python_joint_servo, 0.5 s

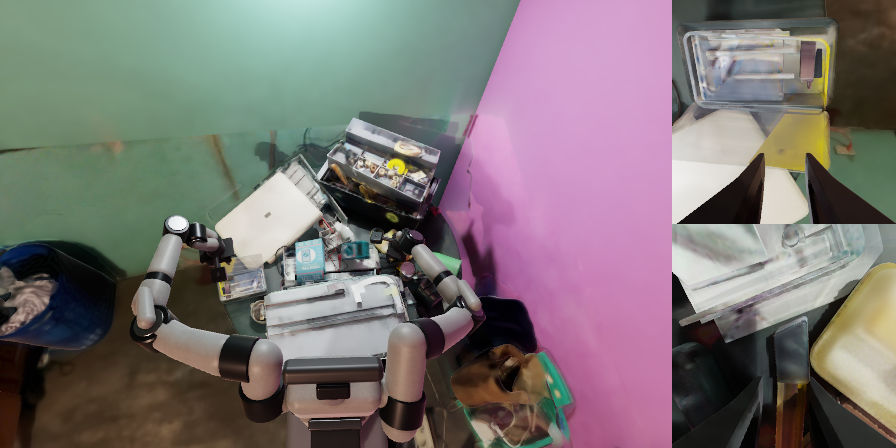R joints -38 43 -41 -88 -9 39 -72, 495 -220 -2, -5 25 -97, 95 -30 -12, 27. L joints -61 66 -50 -80 -31 -73 -64, 414 352 164, -1 0 -100, -24 97 0, 25. Camera -128 -7 1247, 53 -1 -85, -3 -100 -1
right.servo_j([-0.656, 0.756, -0.719, -1.544, -0.150, 0.681, -1.264])
right.gripper.move(0.027)
left.servo_j([-1.069, 1.152, -0.879, -1.394, -0.548, -1.277, -1.123])
left.gripper.move(0.025)

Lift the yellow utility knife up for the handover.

right.servo_j([-0.658, 0.754, -0.720, -1.534, -0.154, 0.680, -1.265])
right.gripper.move(0.010)
left.gripper.move(0.026)
